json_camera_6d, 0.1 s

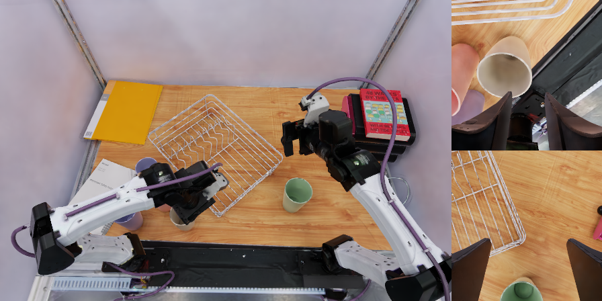R 209 -43 833, -28 -45 85, 94 -29 16, 84. L -105 182 835, 22 35 91, 60 69 -41, 33. Camera 974, -1 -52 -86
{"right": {"position": [0.209, -0.043, 0.833], "rotation": [-0.175, -0.846, -0.504, 0.943, -0.291, 0.162], "gripper": 0.084}, "left": {"position": [-0.105, 0.182, 0.835], "rotation": [0.770, -0.635, 0.063, 0.600, 0.687, -0.409], "gripper": 0.033}}

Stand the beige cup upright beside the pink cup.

{"right": {"position": [0.209, -0.043, 0.833], "rotation": [-0.174, -0.846, -0.504, 0.943, -0.291, 0.163], "gripper": 0.085}, "left": {"position": [-0.113, 0.174, 0.811], "rotation": [0.772, -0.634, 0.044, 0.594, 0.695, -0.404], "gripper": 0.034}}
